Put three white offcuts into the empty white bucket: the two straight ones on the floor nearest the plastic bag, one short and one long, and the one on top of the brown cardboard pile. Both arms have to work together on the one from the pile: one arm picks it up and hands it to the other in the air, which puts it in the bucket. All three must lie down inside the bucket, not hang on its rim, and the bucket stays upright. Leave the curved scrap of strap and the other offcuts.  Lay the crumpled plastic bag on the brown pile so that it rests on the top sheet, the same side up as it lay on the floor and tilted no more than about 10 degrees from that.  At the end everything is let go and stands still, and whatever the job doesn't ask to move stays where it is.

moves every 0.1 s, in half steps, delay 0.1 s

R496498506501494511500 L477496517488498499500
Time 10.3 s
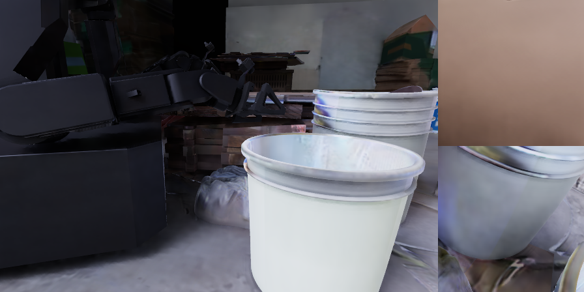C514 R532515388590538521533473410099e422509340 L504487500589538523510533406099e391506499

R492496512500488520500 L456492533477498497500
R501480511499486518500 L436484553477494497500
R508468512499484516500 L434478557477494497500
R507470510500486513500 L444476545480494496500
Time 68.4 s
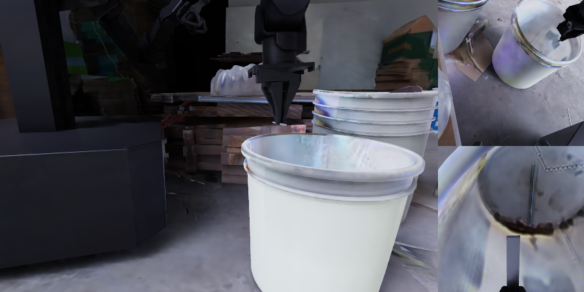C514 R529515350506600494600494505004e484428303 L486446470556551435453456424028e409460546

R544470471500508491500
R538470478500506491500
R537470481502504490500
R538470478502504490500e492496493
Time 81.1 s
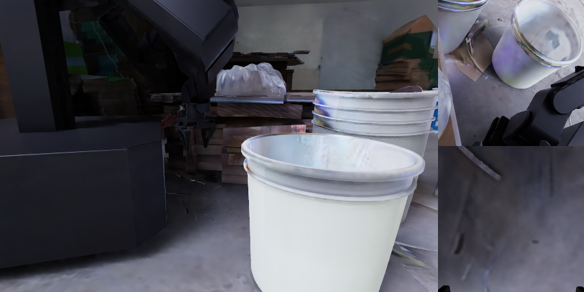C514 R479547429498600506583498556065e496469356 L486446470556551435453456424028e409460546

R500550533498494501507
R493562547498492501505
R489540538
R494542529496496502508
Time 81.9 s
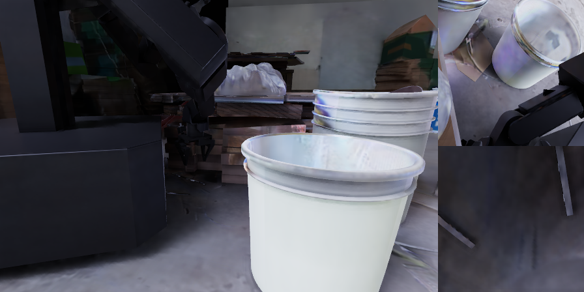C514 R477564443496600507578499563077e492476374 L486446470556551435453456424028e409460546

R501522508497498499506
R501522513500496500506
R498520519
R497516517
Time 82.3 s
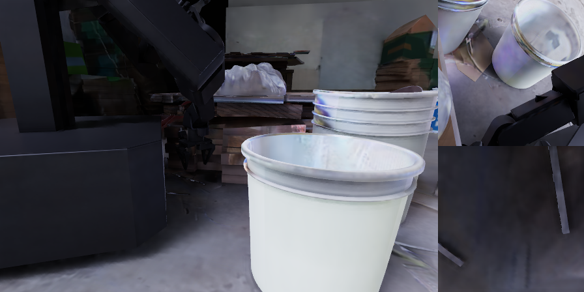C514 R478568446496600507577499564082e491477379 L486446470556551435453456424028e409460546

R498516510
R499516507498498501500
R498514510
R497514512
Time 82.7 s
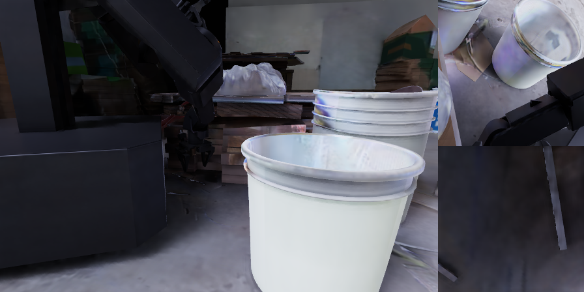C514 R478570447495600506577500564082e490477382 L486446470556551435453456424028e409460546

R496510511
R497506503
hold
hold
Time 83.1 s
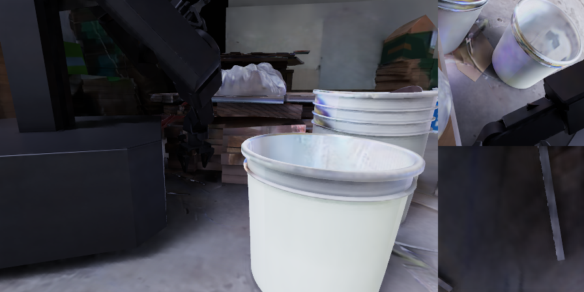C514 R477571448495600506577500564082e489478384 L486446470556551435453456424028e409460546

hold
hold
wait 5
R491512513500498500500
R480526524
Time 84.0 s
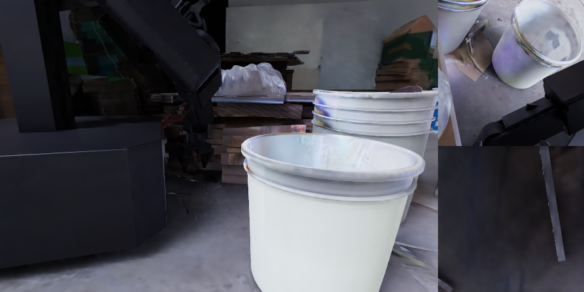C514 R477572449496600506576499565082e488479387 L486446470556551435453456424028e409460546

R467538533
R460544529
R475534513
R493532503
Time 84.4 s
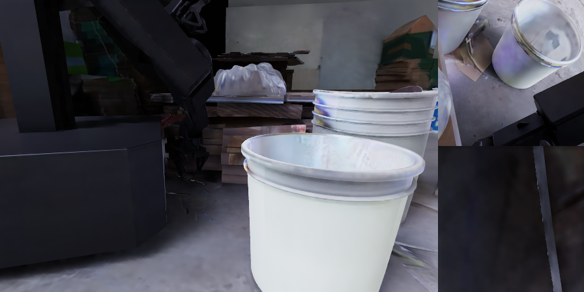C514 R471579456495600506575500566082e483481394 L486446470556551435453456424028e409460546

R502532499499500498500
R498534496
R492522497
R494518496
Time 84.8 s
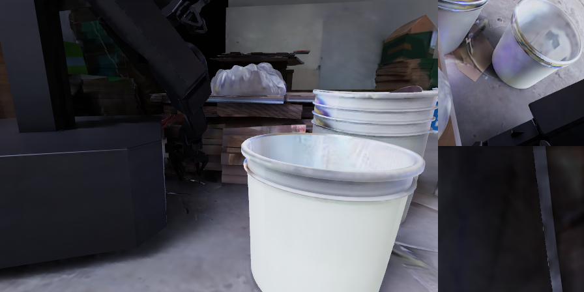C514 R471584456495600506575499567082e480482398 L486446470556551435453456424028e409460546

R499516498
R498516496
R495512498e487514500
R493512499e488514497
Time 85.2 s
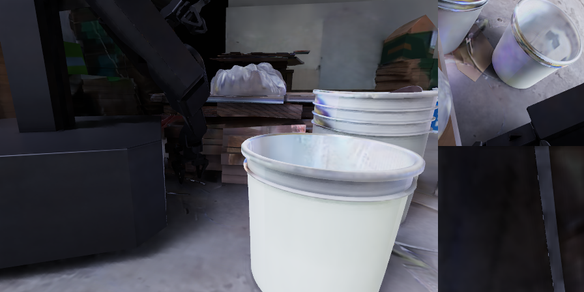C514 R472586455498600506573498568082e479483400 L486446470556551435453456424028e409460546

R489510501500506504500
R494510501
R497508503
R496510502
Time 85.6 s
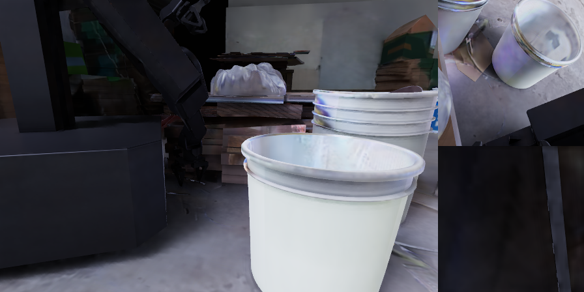C514 R472588456496600506575499566082e477484400 L486446470556551435453456424028e409460546

R495508498
R494506496
R494506496
R494506496
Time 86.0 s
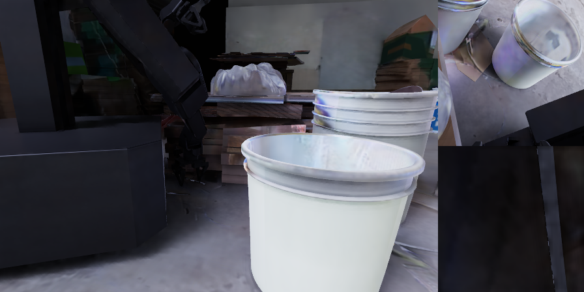C514 R472588456496600505575499567083e477484401 L486446470556551435453456424028e409460546

R494506496
R494506496
R494506496
R494506496
R494506496
R494506496
R494506496
R494506496
R494506496
R494504496
R494502496
R494504496501502502494
R492504497502502504494
R495502498501502502488
R495502498501502502488
R497502497501502502488
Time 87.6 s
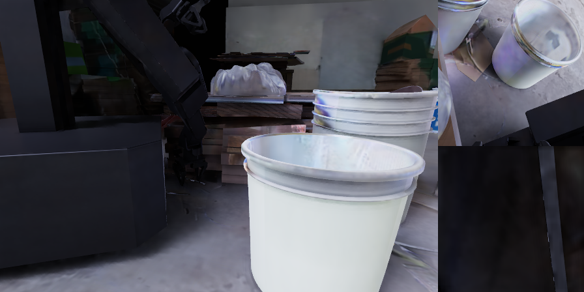C514 R471588456496600506575499567068e477484401 L486446470556551435453456424028e409460546

R497502497501502502488
R497502497501502502488
R497502497500502500488
R498504496500502500489
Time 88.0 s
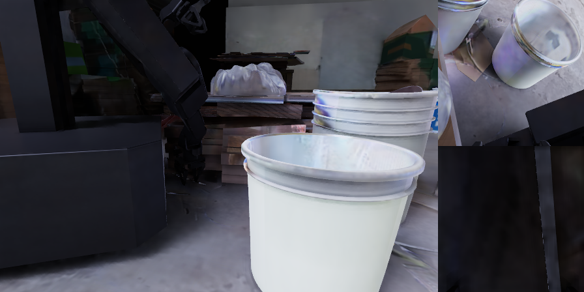C514 R471588456495600506574500567051e477484401 L486446470556551435453456424028e409460546

R500504496500502500492
R500502496
R500502496
R500502496
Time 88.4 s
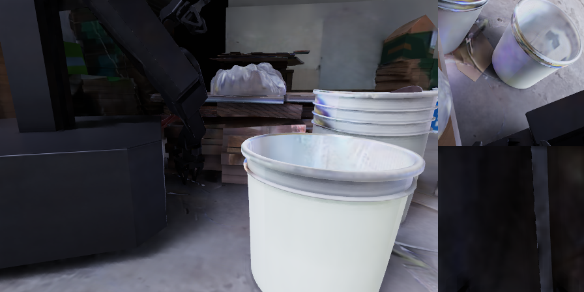C514 R471588456496600506574500567044e476484401 L486446470556551435453456424028e409460546

R502504495
R502504495500502500494
R502504495500502500494
R500502496501502502488
R502502495501502502488
R504502494500502500488
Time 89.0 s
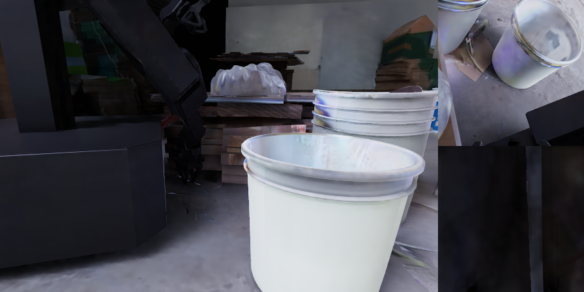C514 R470588456495600506574499567029e476484401 L486446470556551435453456424028e409460546

R504502494500500500488
R505502496500500500488
R505500496500502500488
R504500494497502499491
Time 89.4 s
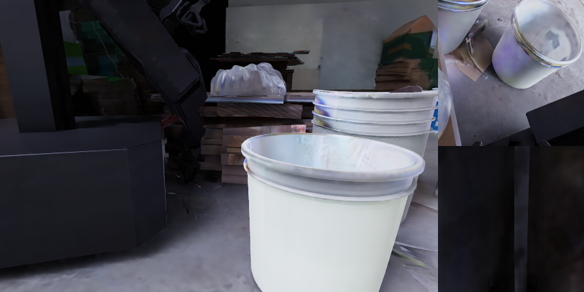C514 R470588457495600507575499567012e477484400 L486446470556551435453456424028e409460546

R504502494497500499492
R503502497500500500495
R503500497500500500495
R504500498
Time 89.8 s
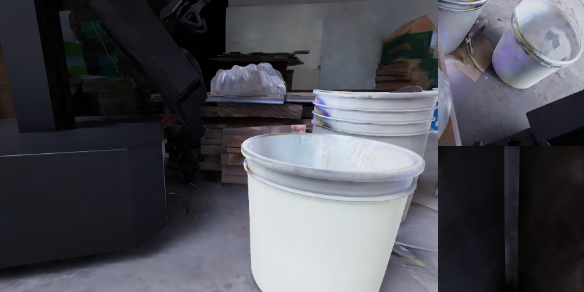C514 R470588456495600506575499567004e477485399 L486446470556551435453456424028e409460546

R505500498
R504500498500502500504
R504500498
R505500498
R505500496
R505502496
R505500498
R505502496
R505502496
R505502496
R505500496
R504500498
R505502496
R503502497
R505476491
R506452489
R507430486
R513412499506496499500
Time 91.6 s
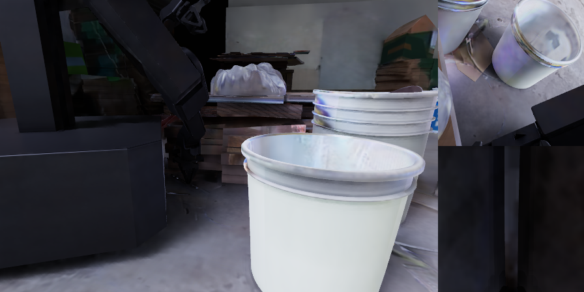C514 R470584449495600502577502564004e481484391 L486446470556551435453456424028e409460546

R520394491508494499500
R522388472508494499500
R526388455508496499500e542472395
R529388452508498499500e533470399
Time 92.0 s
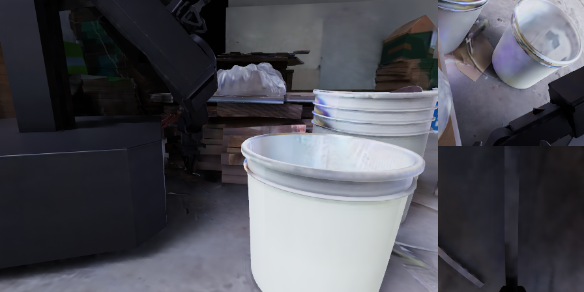C514 R474567440496600502576502564004e488480374 L486446470556551435453456424028e409460546

R527390457508504499500
R536390457505506496500
R547396454504512494500
R554400449503516492500
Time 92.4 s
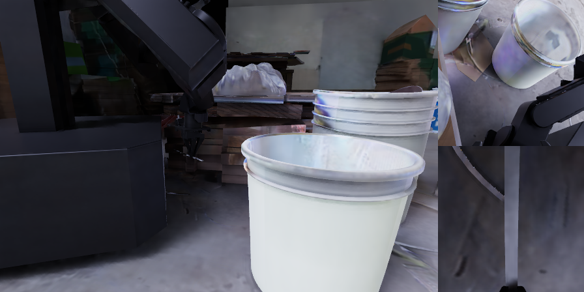C514 R479550428495600502581503558004e492474355 L486446470556551435453456424028e409460546

R558406443501520493500
R559410442500522491500
R564412442499524489500
R561412441500524491500e518422434
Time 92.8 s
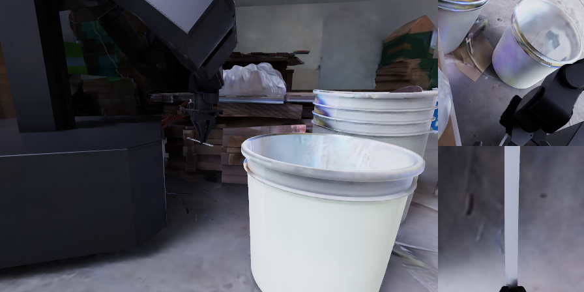C514 R489535413498600499591502541004e494464340 L486446470556551435453456424028e409460546

R556426448500520491500e518420448
R553438452498512490500
R536452457498512495500
R521468477500506496500
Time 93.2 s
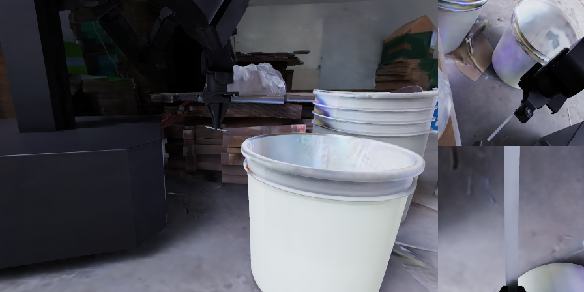C514 R498525401501600496596500527004e496453329 L486446470556551435453456424028e409460546

R530462475502506495500e511444480
R538456467500510496500e512434477
R549452445494512492500
R531470466498508495500
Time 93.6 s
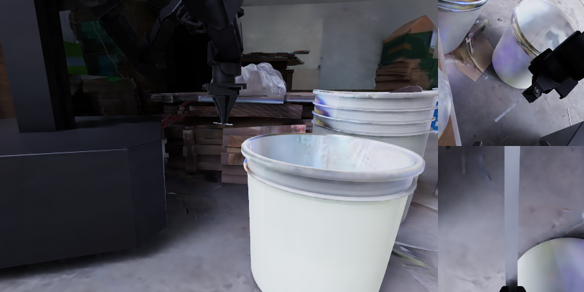C514 R505520393503600495598498519004e495445323 L486446470556551435453456424028e409460546

R524476471500506496500
R533470467500506496500e499454478
R548464447498512495500e495442469
R539470460497508493500
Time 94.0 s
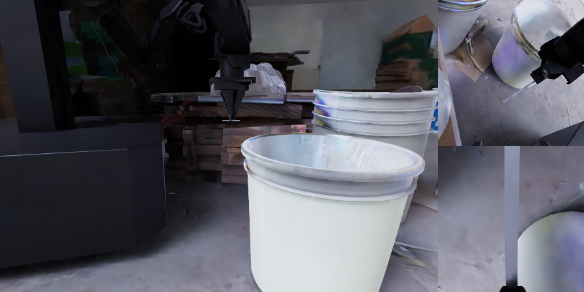C514 R510516385504600494599497512004e493440317 L486446470556551435453456424028e409460546

R532482464498508496500
R531486457499506498500
R547480439498512496500
R540480458498510495500e493464485
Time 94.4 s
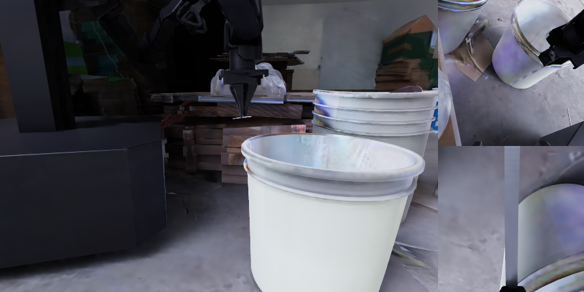C514 R515515375504600493600497506004e491434313 L486446470556551435453456424028e409460546

R538480463498508495500e498466490
R538482458498506496500
R546484442498510496500
R537486455497510497500
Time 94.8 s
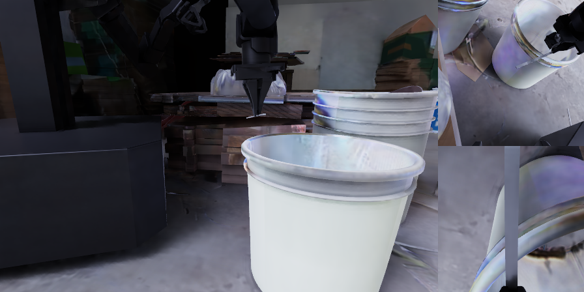C514 R521513366504600492600496500004e489430309 L486446470556551435453456424028e409460546

R537484461498508495500
R539484460498506496500
R550482440498510495500
R541482455498510495500
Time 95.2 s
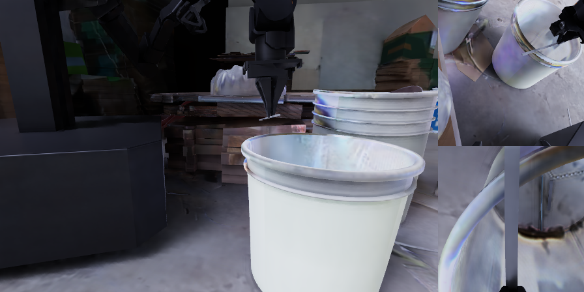C514 R526512356504599491600495495004e486428306 L486446470556551435453456424028e409460546

R540484458498508495500
R540484462498506496500
R546482452498508495500
R542480457497508493500
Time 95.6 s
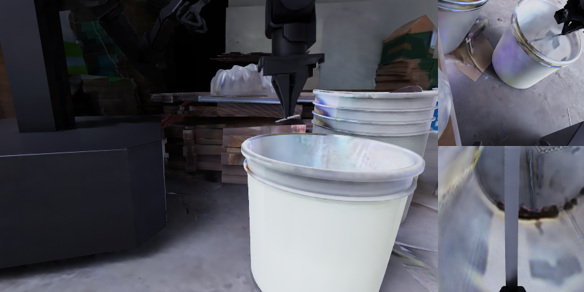C514 R531512348504599489599495489004e484426304 L486446470556551435453456424028e409460546

R529482476498506495500
R525484487
R524484489500500496500
R526484486499504494500
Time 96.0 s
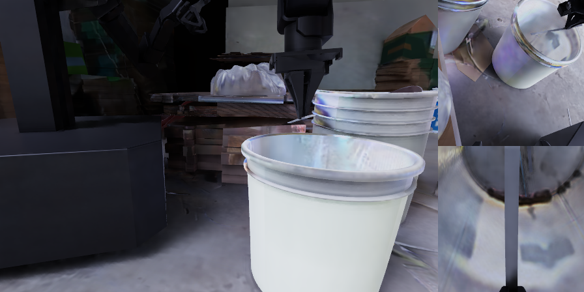C514 R534511342504599488599494486004e484425303 L486446470556551435453456424028e409460546

R523484487
R523484487
R524482489498502496500
R522482490
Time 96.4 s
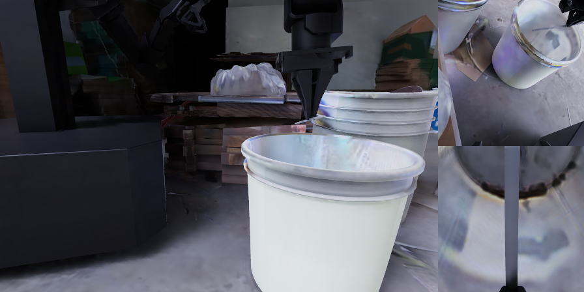C514 R536511339505599487598493484004e483425303 L486446470556551435453456424028e409460546

R521484493
R517486499
R516484501
R514484507
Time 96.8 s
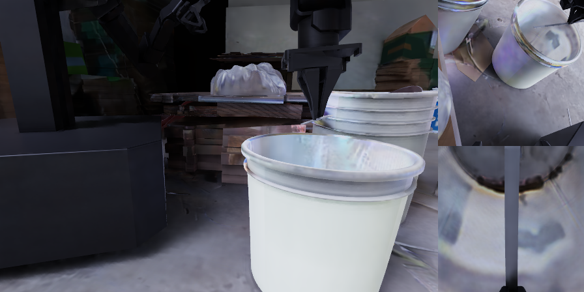C514 R537511337504599487598493483004e483425303 L486446470556551435453456424028e409460546

R514484507
R512486508
R512486508
R510490507
R504496505
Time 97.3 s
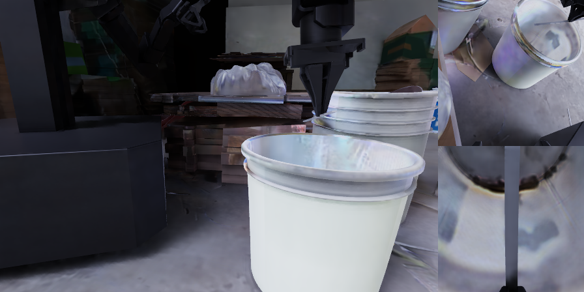C514 R538509337506599487598492483004e484424303 L486446470556551435453456424028e409460546

R502498504
R502498504
R502498504
R502500504
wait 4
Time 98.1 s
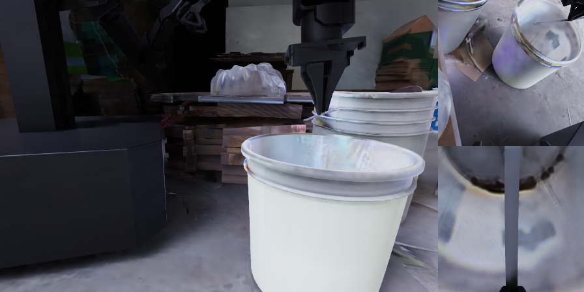C514 R539509338506599487598492483004e484424303 L486446470556551435453456424029e409460546

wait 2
R500530500
R500560500
R491582500
R478598495499502507500
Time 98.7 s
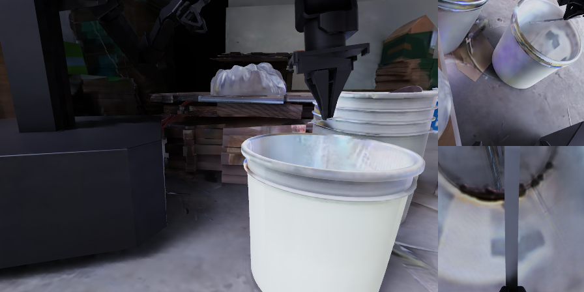C514 R541515339509599488598489484004e486427305 L486446470556551435453456424029e409460546

R480594489498504505500
R482590490496502506500
R481592493496502506500
R484590494498502505500
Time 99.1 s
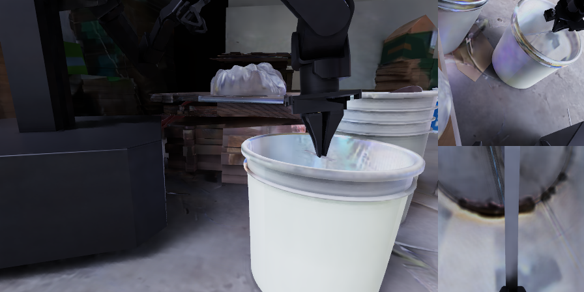C514 R541530339509599488598489484004e489434310 L486446470556551435453456424029e409460546

R480592489498502505500
R482592484496502506500e504560527
R481592487496502506500e504562529
R482590495502506504500
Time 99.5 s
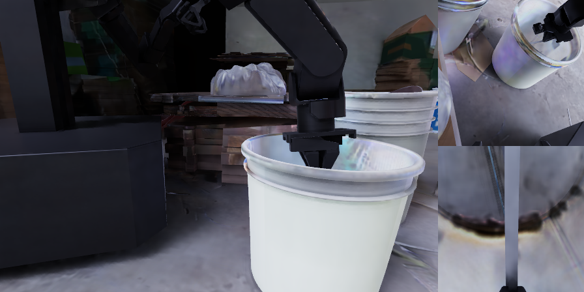C514 R540546338508599488598490484004e491443316 L486446470556551435453456424029e409460546

R486586493
R485586487
R482586484496502506500
R480578485494502507500
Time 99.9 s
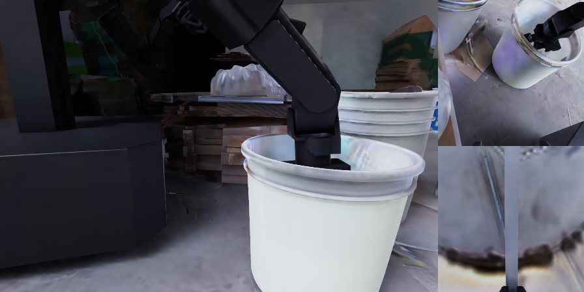C514 R542559339509599489598489483004e493452324 L486446470556551435453456424029e409460546

R480568485495502504500
R481556487
R477540488
R480536489
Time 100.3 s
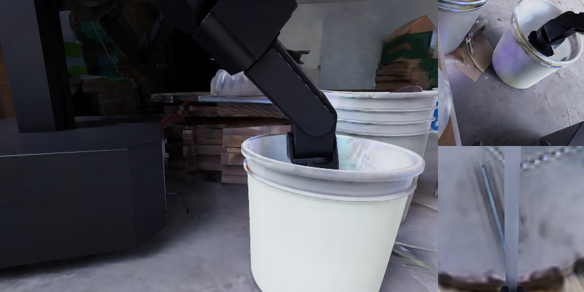C514 R542567339508599488598490483004e495458332 L486446470556551435453456424029e409460546

R481536491
R479538492
R476534491
R476534491
